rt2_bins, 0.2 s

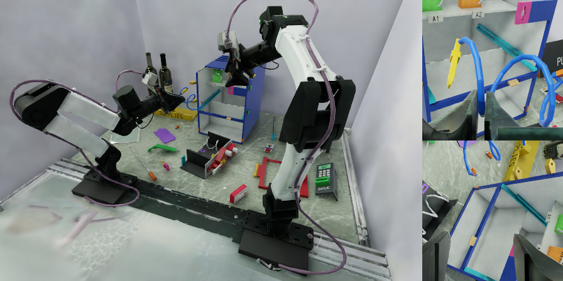R 241 -63 376, 4 88 -48, 71 31 64, 45. L 283 135 252, 77 -57 29, -61 -79 9, 4. Camera -447 -266 627, 77 29 -58, 35 -94 0

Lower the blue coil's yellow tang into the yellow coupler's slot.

0 128 128 128 128 128 128 121 123 114 134 135 120 112 255
